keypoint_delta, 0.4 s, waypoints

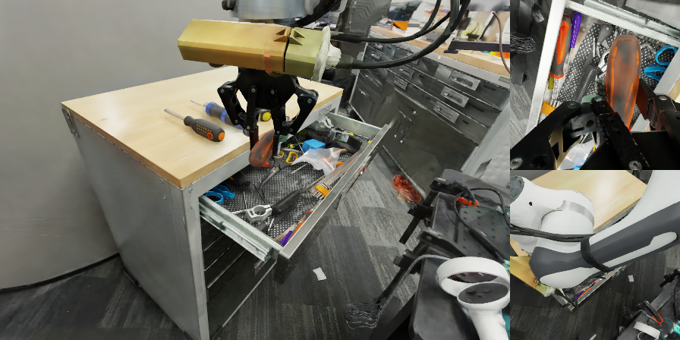R 29 189 334, 8 100 4, -94 6 32, 28. Camera 253, 4 58 81, 100 -7 0

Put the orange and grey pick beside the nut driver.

R435502523459502539512498498
